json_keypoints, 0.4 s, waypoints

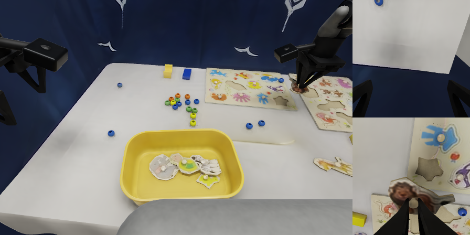R 482 -300 96, -2 1 -100, 100 1 -2, 10. L 304 341 179, -4 0 -100, -100 -1 4, 90. Base. Camera 61 61 390, 70 0 -72, 0 -100 0
{"right": {"points": [484.0, -300.8, 216.4, 466.7, -300.0, 96.7, 497.0, -299.8, 96.2]}, "left": {"points": [308.5, 341.2, 299.4, 249.6, 340.4, 181.4, 359.0, 341.0, 177.5]}, "base": [0.0, 0.0, 0.000]}

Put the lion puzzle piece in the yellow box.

{"right": {"points": [402.3, -167.1, 225.7, 391.0, -169.4, 105.8, 410.1, -163.7, 105.6]}, "left": {"points": [308.5, 341.2, 299.5, 249.7, 340.6, 181.5, 359.1, 341.3, 177.7]}}
